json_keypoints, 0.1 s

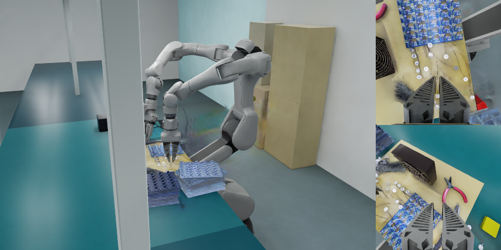R 587 -77 64, 26 20 -94, 55 -84 -3, 27. L 499 162 31, 0 0 -100, -97 25 0, 12. Camera 961 1687 809, -32 -88 -34, -94 34 0
{"right": {"points": [555.9, -101.2, 177.5, 574.5, -57.6, 64.8, 600.2, -96.9, 63.7]}, "left": {"points": [498.8, 162.7, 151.4, 483.4, 166.3, 31.4, 514.2, 158.5, 31.4]}}

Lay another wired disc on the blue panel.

{"right": {"points": [550.1, -103.1, 177.3, 566.0, -57.2, 64.9, 593.7, -96.6, 63.1]}, "left": {"points": [502.4, 169.9, 152.4, 486.4, 173.6, 32.4, 518.6, 165.6, 32.4]}}
